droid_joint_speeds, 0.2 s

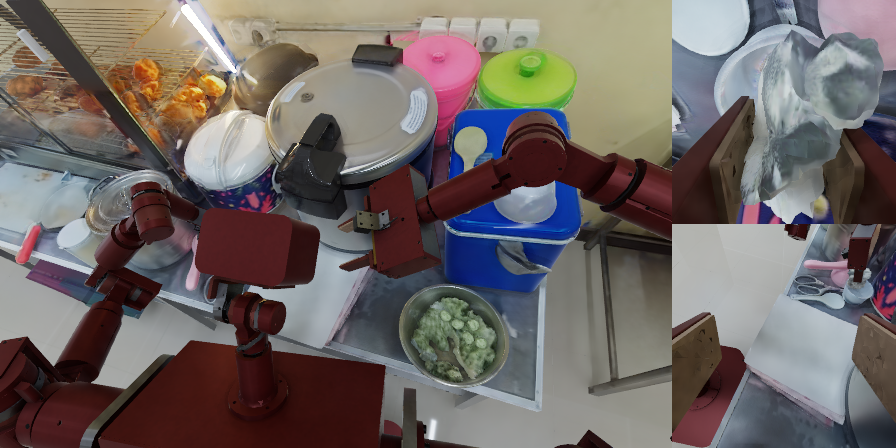R joints 61 57 5 -100 137 57 -36, 479 -72 357, -11 79 -61, 98 17 5, 61. L joints -16 70 -41 -104 -55 116 136, 646 323 95, 30 -4 -95, 28 96 5, 24. Base. Head -10 66. Camera 227 -160 841, 50 20 -84, 14 -98 -15

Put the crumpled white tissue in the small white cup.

[0.00, 0.00, 0.00, 0.00, 0.00, 0.00, 0.00, 0.17, 0.10, -0.03, 0.06, 0.02, 0.11, -0.14, 0.05, 0.73, 0.000, 0.000, 0.00, 0.00, 0.00]
